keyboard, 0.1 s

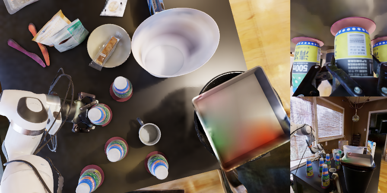R -124 1092 14, 81 57 -13, 16 0 99, 68. Camera 1153, 3 100 8, 100 -3 0

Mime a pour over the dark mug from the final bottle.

> x40
